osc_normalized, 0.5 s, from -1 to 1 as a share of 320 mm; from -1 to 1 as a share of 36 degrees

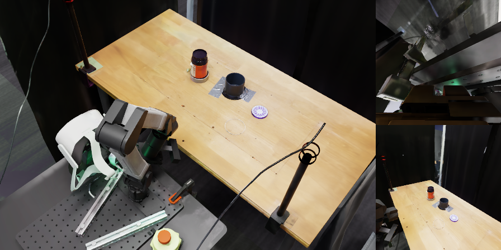R 41 107 15, -36 22 -91, -53 -85 1, 0. Camera -297 -553 1137, 43 45 -78, 73 -69 0

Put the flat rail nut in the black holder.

[0.031, -0.064, 0.004, 0.015, 0.013, 0.007, 1.00]
